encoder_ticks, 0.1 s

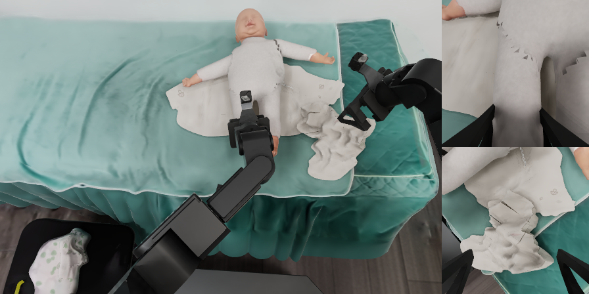R joints -52 34 37 -64 -56 38 76, 570 -246 154, 27 33 -90, 78 -63 0, 99. L joints 34 8 -44 65 12 54 -53, 564 11 55, 69 13 -71, 20 -98 1, 42. Camera 189 19 738, 40 7 -91, 7 -100 -5
1462,2436,2472,1315,1410,2478,2908,99,2434,2134,1548,2787,2186,2663,1449,42

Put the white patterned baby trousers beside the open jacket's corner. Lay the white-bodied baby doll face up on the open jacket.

1462,2436,2472,1315,1410,2478,2908,100,2427,2133,1549,2785,2188,2665,1445,0
